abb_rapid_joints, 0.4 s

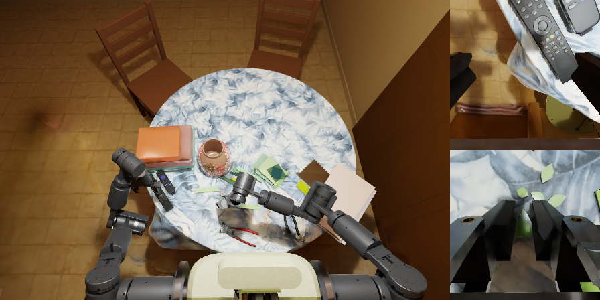R joints -36 112 25 -62 31 89 35, 375 80 26, 24 17 -95, 57 -82 0, 14. L joints -126 -79 111 -110 -33 140 -39, 403 428 121, -4 2 -100, 4 -100 -2, 78. Camera 40 55 1236, 45 1 -89, -1 -100 -2
T_ROB_R: MoveAbsJ [-36.0,112.4,24.9,-62.3,31.1,89.0,35.2], vmax, fine, tool0;
T_ROB_R: g_MoveTo 14.4;
T_ROB_L: MoveAbsJ [-126.3,-78.9,111.0,-110.2,-32.9,140.0,-39.0], vmax, fine, tool0;
T_ROB_L: g_MoveTo 77.6;

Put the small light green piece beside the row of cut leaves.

T_ROB_R: MoveAbsJ [-36.3,112.7,24.8,-60.4,30.7,87.5,34.3], vmax, fine, tool0;
T_ROB_R: g_MoveTo 8.5;
